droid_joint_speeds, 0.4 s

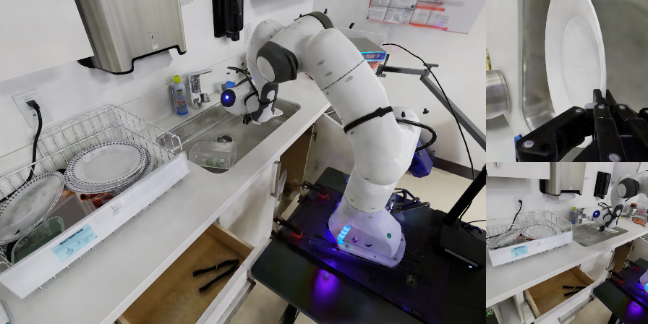R joints 1 48 -28 -101 -73 153 39, 632 -370 26, 16 -77 -62, -12 60 -79, 4. Camera -15 604 686, 45 -62 -64, -81 -59 0

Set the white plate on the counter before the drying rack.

[0.31, -0.20, -0.03, -0.33, -0.18, -0.22, 0.24, 1.00]
